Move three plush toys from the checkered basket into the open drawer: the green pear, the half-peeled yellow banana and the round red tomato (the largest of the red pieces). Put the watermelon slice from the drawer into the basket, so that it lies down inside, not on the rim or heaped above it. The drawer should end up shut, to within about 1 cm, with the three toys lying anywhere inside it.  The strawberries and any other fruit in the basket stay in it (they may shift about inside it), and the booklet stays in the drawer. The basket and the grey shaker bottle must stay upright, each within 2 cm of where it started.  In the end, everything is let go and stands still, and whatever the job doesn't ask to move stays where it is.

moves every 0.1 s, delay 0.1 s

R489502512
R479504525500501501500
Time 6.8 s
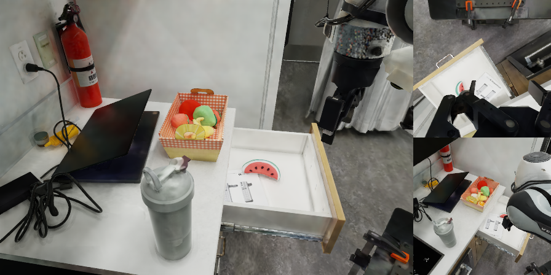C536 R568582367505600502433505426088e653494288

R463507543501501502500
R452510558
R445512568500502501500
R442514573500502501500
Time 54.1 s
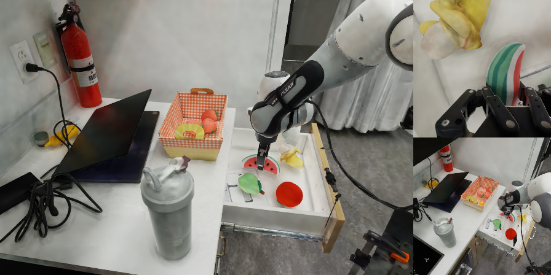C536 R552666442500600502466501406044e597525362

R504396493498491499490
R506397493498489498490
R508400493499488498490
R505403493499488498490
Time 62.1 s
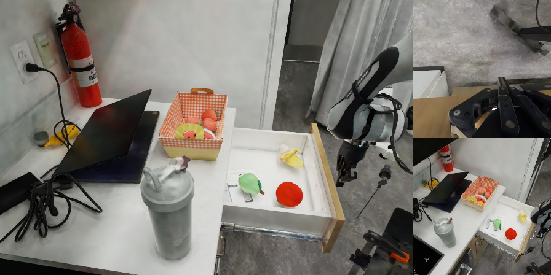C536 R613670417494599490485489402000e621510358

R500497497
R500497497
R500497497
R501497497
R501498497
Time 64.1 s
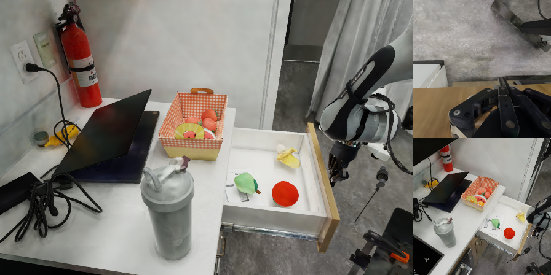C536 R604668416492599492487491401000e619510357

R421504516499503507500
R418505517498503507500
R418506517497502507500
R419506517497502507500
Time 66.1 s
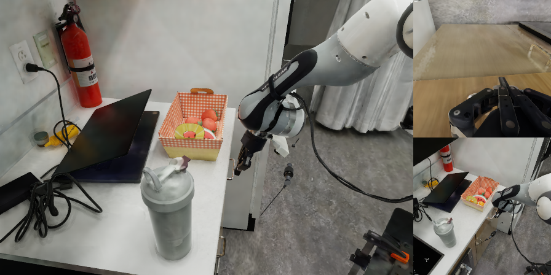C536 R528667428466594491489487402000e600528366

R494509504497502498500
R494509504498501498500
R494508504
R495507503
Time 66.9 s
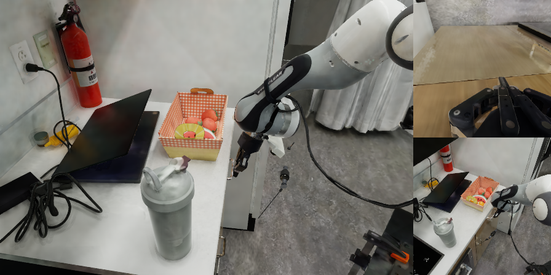C536 R526671430468594490487485402000e598531367

R498497500
R498497500
R498497500
R498497500
R498497500
R498497500
R498497500
R514493498
R530489495
R547478493500500500540
R562468489500500500540
R568455484499499500540
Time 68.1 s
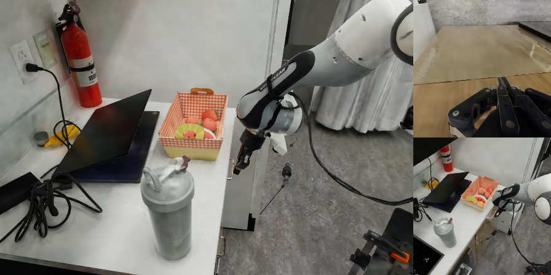C536 R529667431468594491486485402008e601528366

R566445479499499500540
R557444476498498500540
R549447474498498500540
R537466475498498500540
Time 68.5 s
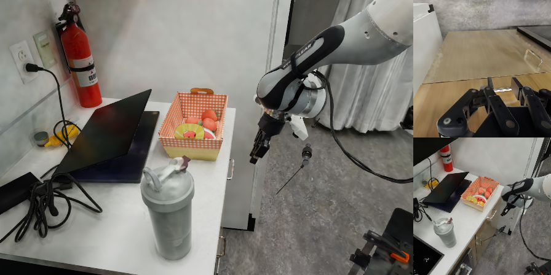C536 R542652432467594492485486402042e609516361

R529484477498498500540
R523498479498498500533
R520506482498498500525
R519507485498498500516
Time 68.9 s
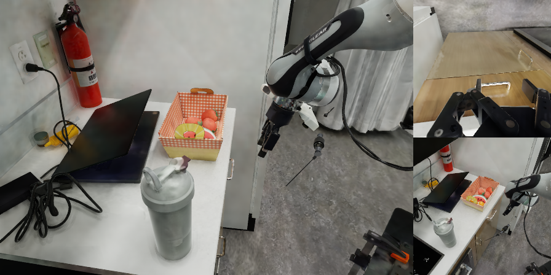C536 R546644429468594491486486402076e613510355

R518506487499499500508
R516503490
R511501493
R505498497
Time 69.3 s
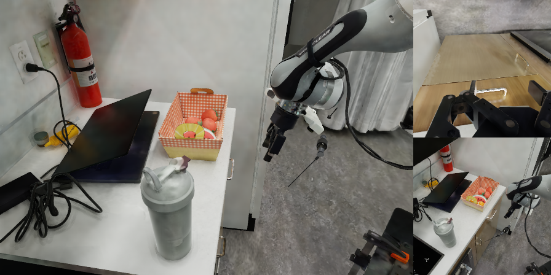C536 R550646426468594489487484402088e613509355

hold
R498499501
R498501502
R498502503
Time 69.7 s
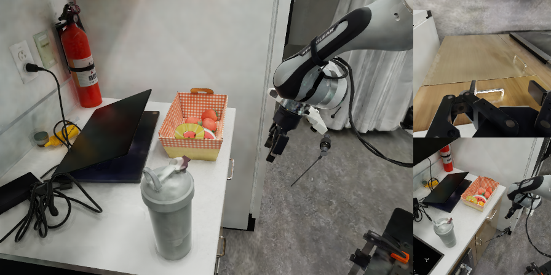C536 R551645425468594489487484402088e614508353

R499503503
R499502502
R499503502
R499503501
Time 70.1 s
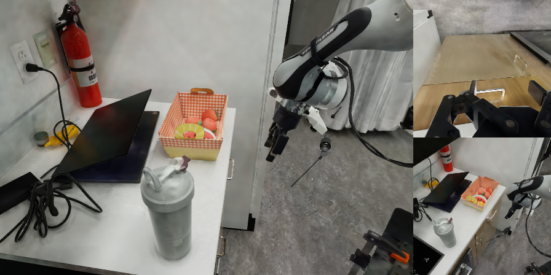C536 R551645425468594490487485402088e614508353

R499503501
R499502501
R499502501
R499502501
R499502501
R498501501
R498500501
R498499502
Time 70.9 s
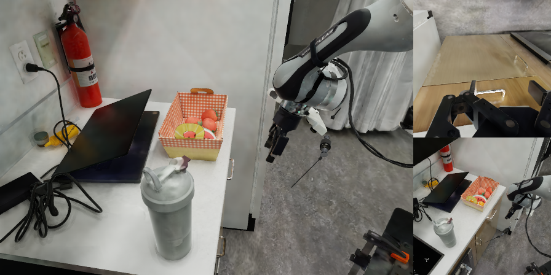C536 R551646425468594490487485402088e614508354

R498499502
R498499502
R498499502
hold
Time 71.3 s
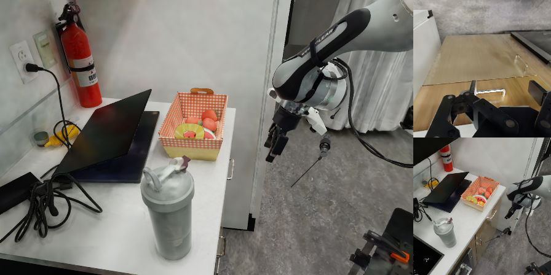C536 R551646426468594490487485402088e614508354

done
